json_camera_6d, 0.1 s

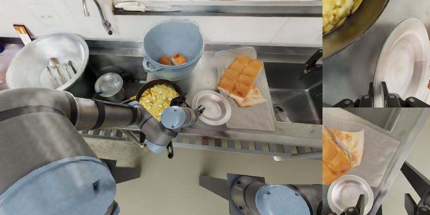R 479 -70 459, -2 43 90, 34 85 -39, 60. L 191 40 743, 51 2 86, 65 -67 -36, 13. Camera 763, -6 -40 -91
{"right": {"position": [0.479, -0.070, 0.459], "rotation": [0.940, -0.298, 0.166, 0.340, 0.854, -0.393], "gripper": 0.060}, "left": {"position": [0.191, 0.040, 0.743], "rotation": [-0.570, -0.741, 0.356, 0.647, -0.671, -0.361], "gripper": 0.013}}

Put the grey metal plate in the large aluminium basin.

{"right": {"position": [0.479, -0.070, 0.458], "rotation": [0.940, -0.299, 0.165, 0.341, 0.854, -0.393], "gripper": 0.060}, "left": {"position": [0.192, 0.009, 0.678], "rotation": [-0.570, -0.741, 0.356, 0.588, -0.670, -0.454], "gripper": 0.000}}
